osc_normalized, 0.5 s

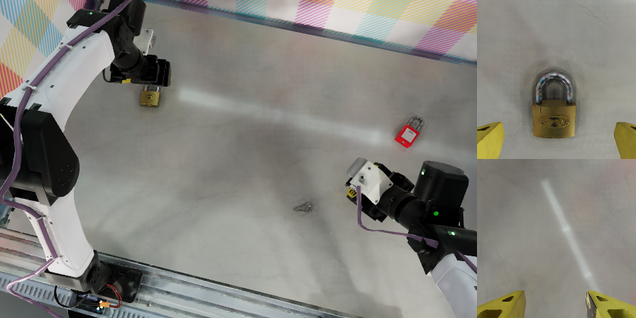R 334 -218 93, 49 39 -78, 85 -41 33, 40. L 471 324 73, 19 4 -98, 16 -99 -1, 76. Camera 142 16 748, 26 6 -96, 23 -97 1

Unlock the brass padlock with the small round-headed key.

[-0.105, 0.142, -0.027, -0.306, 0.119, 0.473, 0.14, -0.003, -0.002, -0.002, -0.002, -0.011, 0.005, -0.64]
